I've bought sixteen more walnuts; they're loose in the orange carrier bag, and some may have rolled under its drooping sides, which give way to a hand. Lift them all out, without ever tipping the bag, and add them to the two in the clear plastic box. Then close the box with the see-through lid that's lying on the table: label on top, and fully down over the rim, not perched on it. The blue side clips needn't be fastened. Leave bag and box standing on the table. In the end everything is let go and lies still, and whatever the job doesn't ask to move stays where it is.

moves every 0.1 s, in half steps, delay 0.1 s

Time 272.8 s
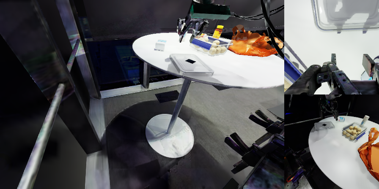C539 R559537409498594533400499498050e620428298

R488502518501494498500
R488502518501494498500
R488502518501494498500
R488502518
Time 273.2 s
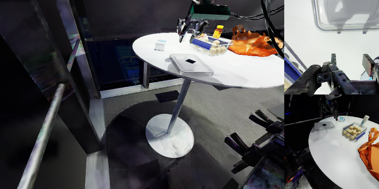C539 R559537409498594533400499497050e620428298

R490502517
R494504514
R497504511
R502502506
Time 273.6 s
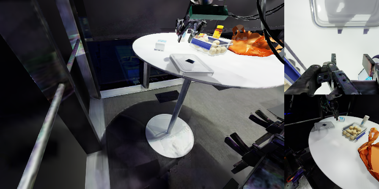C539 R557538411498594534400500495050e619429299

hold
R503498497
R503496495
R502498493
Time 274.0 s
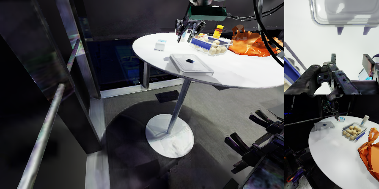C539 R557538412498594534400500495050e619430300

R502498493
R503498495
R503498495
R503496495
R501496498
R501496498
R501496498
R501496498
R501498498
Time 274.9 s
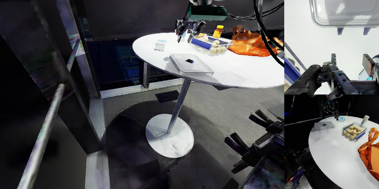C539 R557538411498594534400500495050e619429300

hold
hold
hold
hold
R497530497500500500538
